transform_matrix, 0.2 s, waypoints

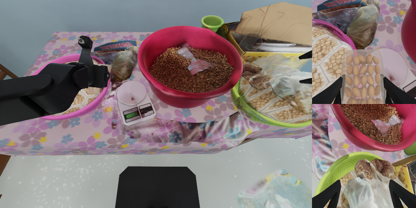R 482 -392 282, 38 56 -74, 92 -16 35, 70. L 546 222 183, 71 -8 -70, -13 -99 -2, 50. Base. Camera 219 24 529, 51 -1 -86, 0 -100 1
right matrix: -0.078 0.922 0.379 0.482 0.814 -0.161 0.558 -0.392 0.575 0.352 -0.738 0.282; gripper: 0.070
left matrix: 0.692 -0.126 0.710 0.546 -0.102 -0.992 -0.077 0.222 0.714 -0.019 -0.700 0.183; gripper: 0.050
base: 0.000 0.000 0.000

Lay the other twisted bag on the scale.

right matrix: -0.079 0.922 0.380 0.483 0.814 -0.160 0.558 -0.392 0.575 0.353 -0.738 0.282; gripper: 0.071
left matrix: 0.674 -0.030 0.738 0.536 -0.036 -0.999 -0.008 0.201 0.738 -0.021 -0.675 0.176; gripper: 0.044
